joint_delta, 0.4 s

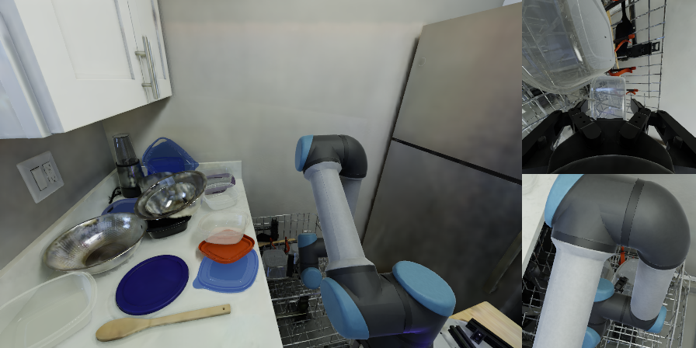R joints -184 -34 127 -59 97 101, 484 67 -292, 81 -19 -56, 51 -23 83, 85. Camera -245 415 540, 89 -17 -42, -19 -98 1

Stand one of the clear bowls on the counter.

R497506492504498498501
